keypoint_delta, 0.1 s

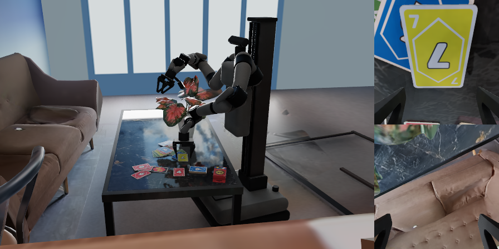R -151 497 1919, -52 84 -18, -20 -32 -93, 89. L -19 791 1675, -1 99 -12, 100 2 7, 71. Camera 820, 0 34 94, 100 0 0

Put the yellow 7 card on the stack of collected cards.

L498506501504500499495499501
